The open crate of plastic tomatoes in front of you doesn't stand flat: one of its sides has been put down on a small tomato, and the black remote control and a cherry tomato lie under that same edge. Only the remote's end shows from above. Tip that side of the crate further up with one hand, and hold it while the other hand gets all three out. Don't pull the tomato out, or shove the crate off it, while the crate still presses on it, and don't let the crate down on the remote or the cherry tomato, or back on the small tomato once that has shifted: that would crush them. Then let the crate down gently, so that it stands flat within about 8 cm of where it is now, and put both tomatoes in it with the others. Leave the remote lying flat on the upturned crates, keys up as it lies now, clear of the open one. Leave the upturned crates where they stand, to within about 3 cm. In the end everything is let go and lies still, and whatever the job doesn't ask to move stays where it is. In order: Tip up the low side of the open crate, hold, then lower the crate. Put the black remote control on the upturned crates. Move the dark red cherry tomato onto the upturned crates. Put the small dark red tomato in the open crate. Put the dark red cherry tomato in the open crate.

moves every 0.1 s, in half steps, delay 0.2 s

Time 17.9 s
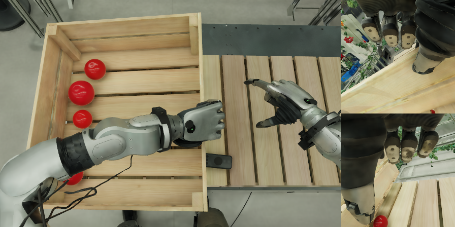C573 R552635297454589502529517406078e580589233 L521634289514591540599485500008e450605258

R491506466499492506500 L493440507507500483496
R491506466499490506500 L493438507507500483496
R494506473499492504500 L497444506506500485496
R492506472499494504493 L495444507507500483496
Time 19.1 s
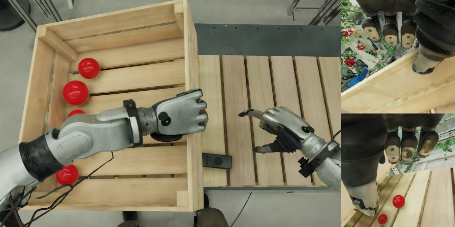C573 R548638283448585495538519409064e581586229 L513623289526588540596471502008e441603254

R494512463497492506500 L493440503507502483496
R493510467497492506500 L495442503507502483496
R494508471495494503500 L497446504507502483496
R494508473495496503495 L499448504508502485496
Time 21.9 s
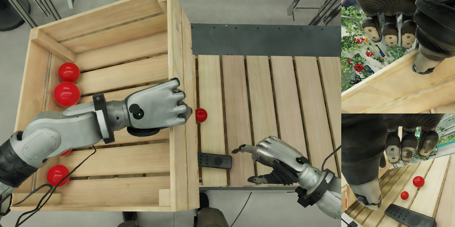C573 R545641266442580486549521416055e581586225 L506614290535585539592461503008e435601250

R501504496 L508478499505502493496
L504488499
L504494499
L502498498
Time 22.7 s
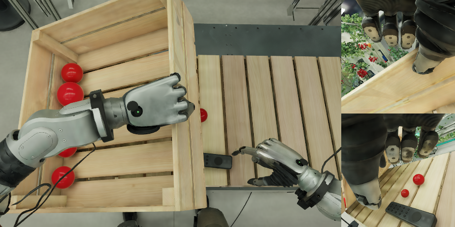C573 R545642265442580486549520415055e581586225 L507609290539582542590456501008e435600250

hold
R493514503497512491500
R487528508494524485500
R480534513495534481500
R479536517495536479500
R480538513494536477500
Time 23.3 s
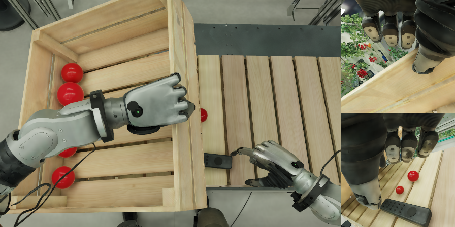C573 R544645265446583488543515411055e581586225 L507609290539582542590456501008e435600250

R480540513493536479500
R480540511493534479500
R482540509491534478500
R490526502493522483500
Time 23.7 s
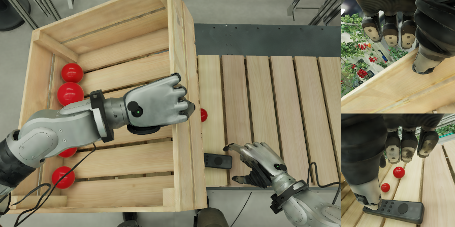C573 R540652268454589496524508403055e582589223 L507609290539582542590456501008e435600250

R490522500494518485505
R491522503497516483505
R485522506498518486500
R494514501498512488500
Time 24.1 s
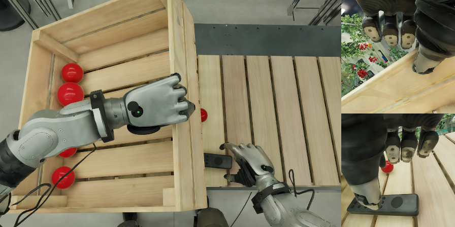C573 R538657269462593499508502400055e581597222 L507609290539582542590456501008e435600250

R494510499500510490500
R494508501499508492500
R487508504499510492500
R489508504499510492500
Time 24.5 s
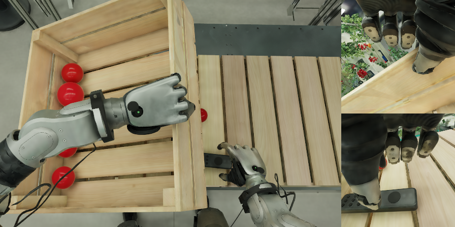C573 R537661270468595499499499400056e579606223 L507609290539582542590456501008e435600250

R489508504499510492500
R493506503501508492500
R496500501503502494500
R496494501
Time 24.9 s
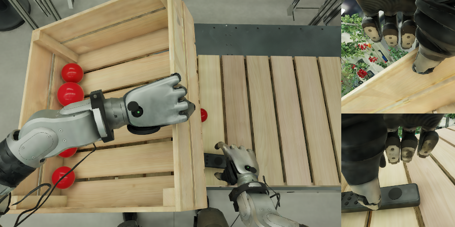C573 R535663270473596499492497400056e577612225 L507609290539582542590456501007e435600250

R493490503
R493490505
R493490505
R495492505
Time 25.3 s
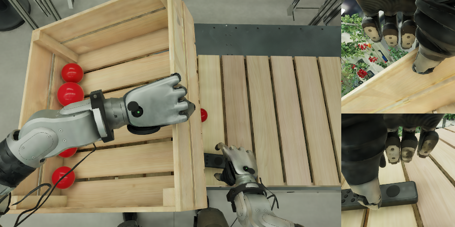C573 R536664270475597499491497400056e576613225 L507609290539582542590456501007e435600250

R497496504
hold
hold
hold
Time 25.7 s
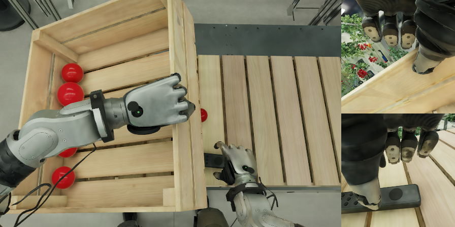C573 R535663271475597501492499400056e576614226 L507609290539582542590456501007e435600250

R491520507
R482540511500502502500
R482554509
R489556506
R495536503
R498528502
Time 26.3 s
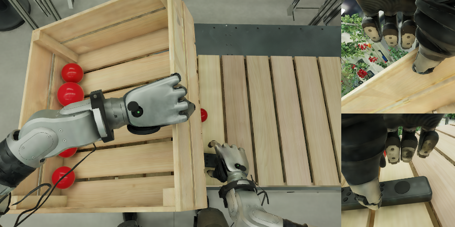C573 R532669272473596501491499400056e573618227 L507609290539582542590456501007e435600250

R500526500
R498522500
R498516500
R498508502500500500460
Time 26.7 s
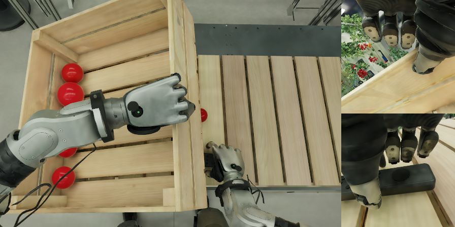C573 R532674273474597501491498400056e571620227 L507609290539582542590456501007e435600250

R498504502500500500460
R498504498498500500466
R499504496498500500469
R501504496498502500469
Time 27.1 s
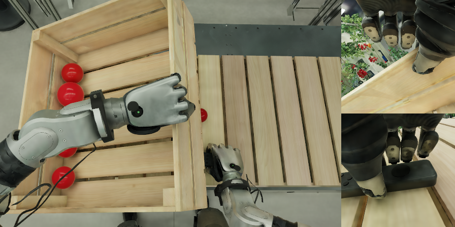C573 R531675273474597502491499400034e571621227 L507609290539582542590456501007e435600250

R501504496498502500469
R509482497
R517460497
R512462500
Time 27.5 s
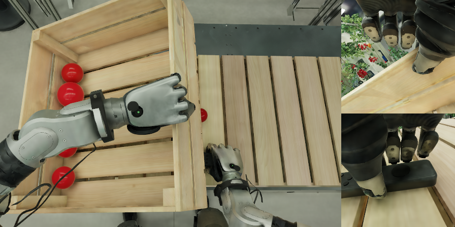C573 R531675273474597501491499400034e571621227 L507609290539582542590456501007e435600250

R504476503
R498492502
R500496502
hold
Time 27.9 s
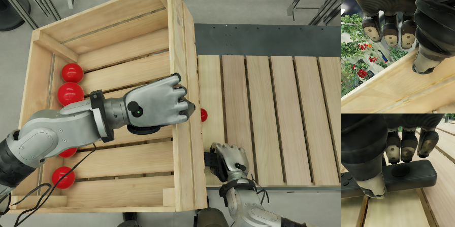C573 R533671273475597500491498400034e573618227 L507609290539582542590456501007e435600250

hold
hold
hold
hold
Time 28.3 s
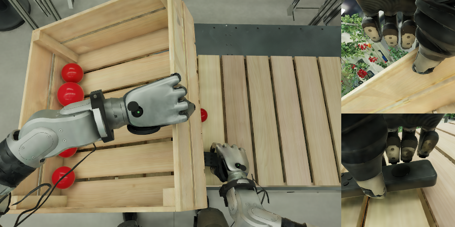C573 R533671273475597500491498400034e573618227 L507609290539582542590456501007e435600250

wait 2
R531496497
R560494493
R557492497
R554490502
R563492500
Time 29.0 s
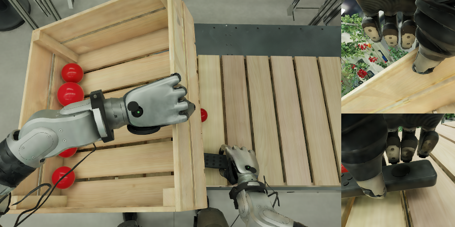C573 R540670271476597500490497401034e576613224 L507609290539582542590456501007e435600250

R581494499
R552494504
R554500504
R559506501
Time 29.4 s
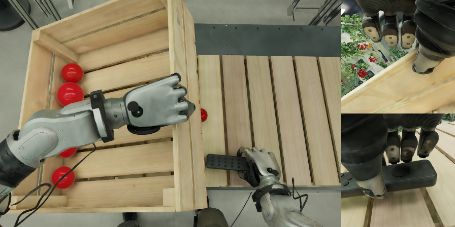C573 R551669270475597500491498400034e580604221 L507609290539582542590456501007e435600250

R569508499
R561508497
R542502501
R535508499
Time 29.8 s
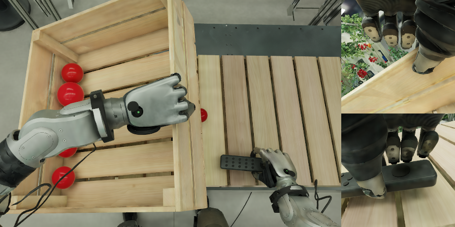C573 R560670270474597501491499400034e581601220 L507609290539582542590456501007e435600250

R531514499
R531518499
R525516498
R523514497
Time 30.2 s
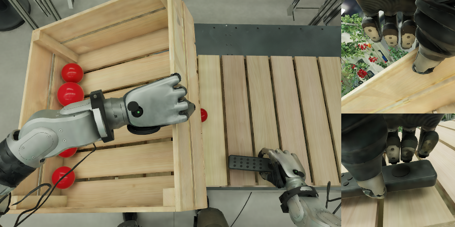C573 R565672269473596501491499400034e581600219 L507609290539582542590456501007e435600250

R523512497
R523514497
R518510499
R512508500
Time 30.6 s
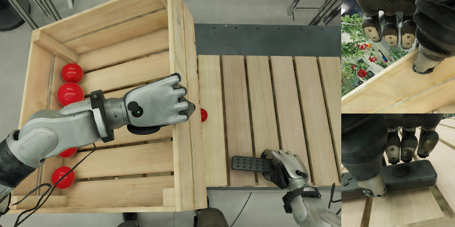C573 R568674269473596501491499400034e581602219 L507609290539582542590456501007e435600250

R510508500
R508508499500500498520
R510506498498500498520
R509502497498500498517
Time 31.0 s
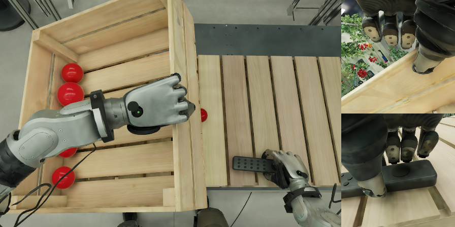C573 R568675269473596502491499400034e580603220 L507609290539582542590456501007e435600250

R509502497
R510502500
R510502498
R510502498
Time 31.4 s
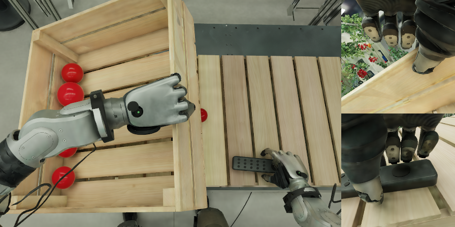C573 R568675269473596502491499400047e580603220 L507609290539582542590456501007e435600250

R506502499
R504502499
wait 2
R500470500500492500511
R498438500500484502511
R464434511501476508507
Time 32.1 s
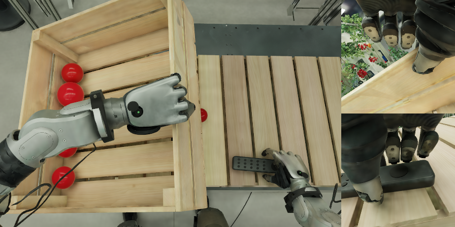C573 R570675269474597501492499400049e580602220 L507609290539582542590456501007e435600250

R432448522502472512500
R424464522502476512500
R424476522501478508500
R421486524501478504500
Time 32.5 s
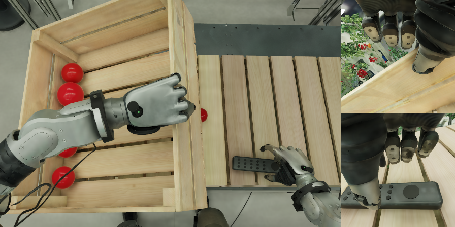C573 R565666270473596496506497400057e582595222 L507609290539582542590456501007e435600250

R419492524501478504500
R418498518501478504496
R416498517501478506500
R418496520501478504500
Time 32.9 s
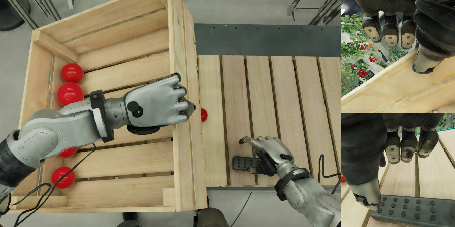C573 R552664274470595492519497402057e581596225 L507609290539582542590456501007e435600250

R418494518499476504500
R423494516499478504500
R431494516499480504500
R446496512501484504500
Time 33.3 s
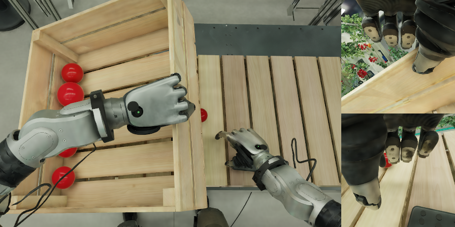C573 R538663278469594487531498405056e580602229 L507609290539582542590456501007e435600250

R454494511502486502500
R462496510502490502500
R466494511504492503500
R470494510504492503500
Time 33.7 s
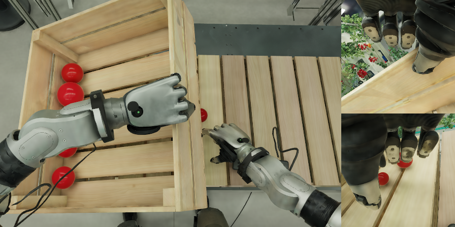C573 R529663279469594483540497408056e578606233 L507609290539582542590456501007e435600250

R474492510504492503500
R474490510504494503500
R474490508503494505500
R474490510503494505500
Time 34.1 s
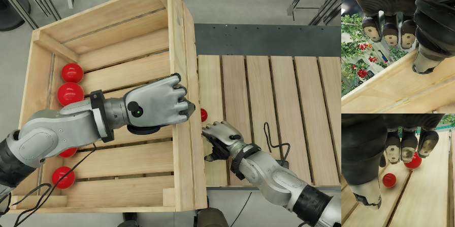C573 R526664280470593481543496410056e576608235 L507609290539582542590456501007e435600250

R476490510505494505500
R481490507506496503500
R487490504506496503500
R487490506506496503500
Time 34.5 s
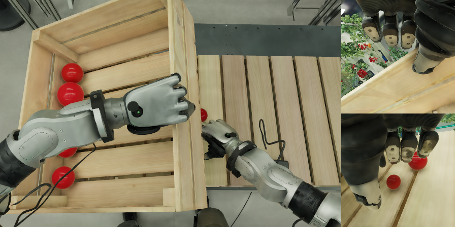C573 R523664281469593481545496411056e575610237 L507609290539582542590456501007e435600250

R487488506503496505500
R487488506503498505500
R491490505
R493492505
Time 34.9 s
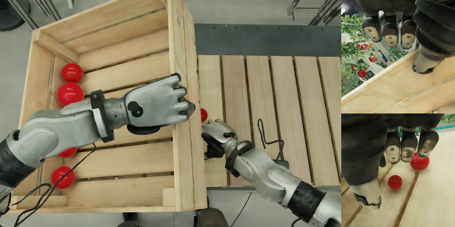C573 R523664281469593481546497411056e575610237 L507609290539582542590456501007e435600250

R495496503
R498498502
hold
hold
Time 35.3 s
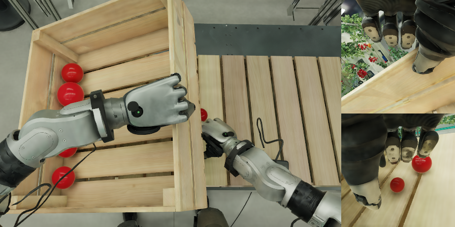C573 R522663282468593482546498411056e575610238 L507609290539582542590456501007e435600250

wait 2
R493518517
R487536534
R488556537
R498562526
R504546513
R505538505
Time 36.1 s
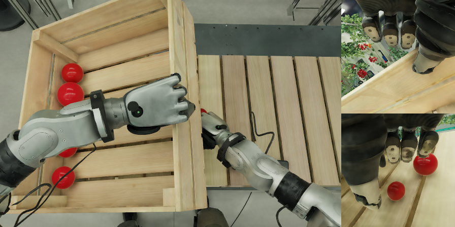C573 R518668287466593482546500411056e571615241 L507609290539582542590456501007e435600250

R504536503
R500528500
R502518498501498496491
R502510498501498496491
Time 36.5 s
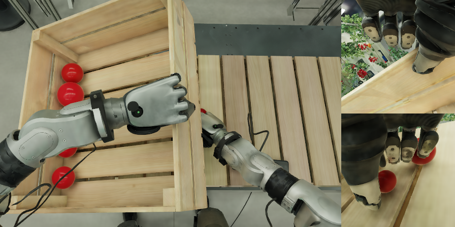C573 R518674289467593482545499411056e567618243 L507609290539582542590456501007e435600250

R500508498500498498460
R502506498500498498460
R503506496500498498479
R501504496500498498481
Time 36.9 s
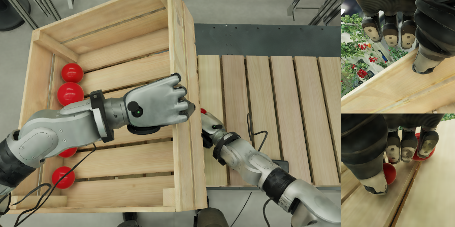C573 R519675289468593483545499411022e567619243 L507609290539582542590456501007e435600250

R501504496498498498481
R501504496498498500481
R509482497
R517460497
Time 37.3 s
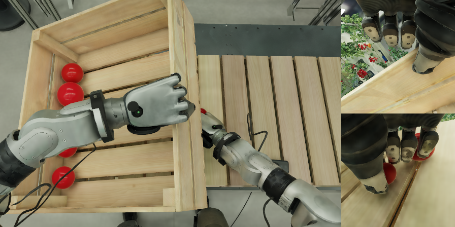C573 R519675289468593483546500411022e567618243 L507609290539582542590456501007e435600250

R512462498
R501476504
R497492504
R501494504
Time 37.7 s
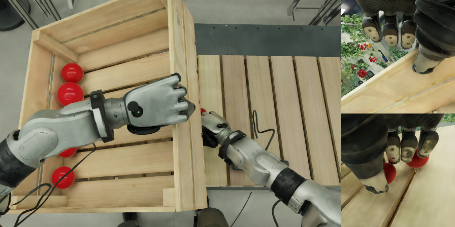C573 R521671288470594482548498412022e569616242 L507609290539582542590456501007e435600250

R501494504
R502496502
hold
hold
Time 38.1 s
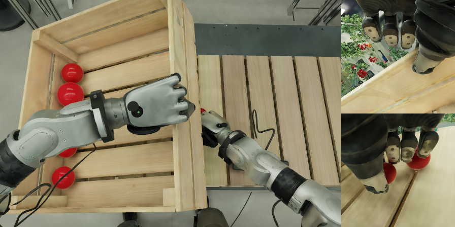C573 R521671289469593482547499412022e570615242 L507609290539582542590456501007e435600250

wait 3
R530496501
R559494501
R552494502
R550496502
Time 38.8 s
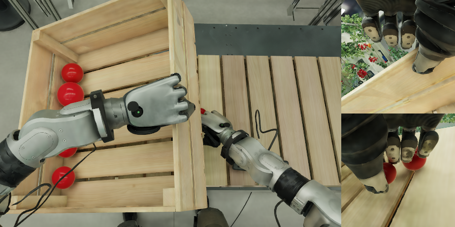C573 R524670289469593482546499411021e571614242 L507609290539582542590456501007e435600250

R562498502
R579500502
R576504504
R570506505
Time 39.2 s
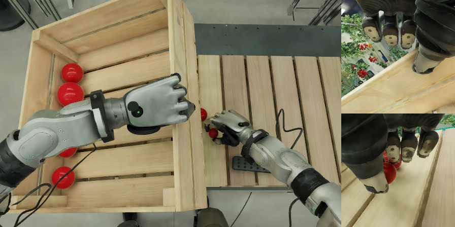C573 R535670289469593482547499412011e573611240 L507609290539582542590456501007e435600250

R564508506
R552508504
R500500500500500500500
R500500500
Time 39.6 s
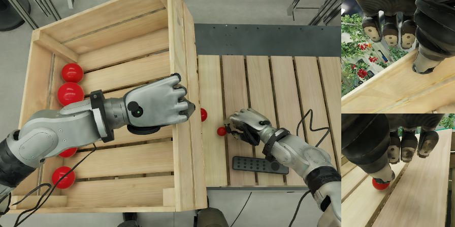C573 R546670291468593483546500411000e573610241 L507609290539582542590456501007e435600250

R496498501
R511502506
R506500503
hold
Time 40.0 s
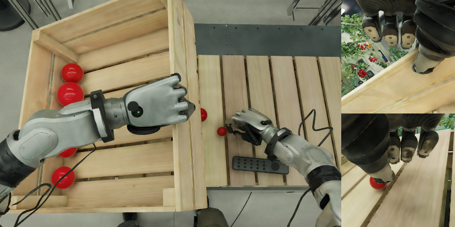C573 R546670290468593483547500411000e573610242 L507609290539582542590456501007e435600250

hold
hold
hold
hold
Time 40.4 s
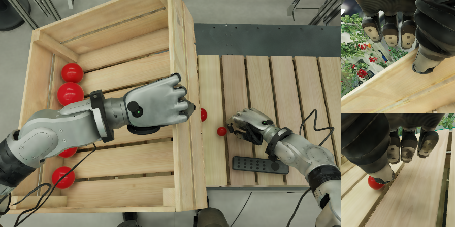C573 R547670291468593483546500411000e573610242 L507609290539582542590456501007e435600250

hold
hold
R488478502501504496517
R475456504503508494517
R455452515505512493540
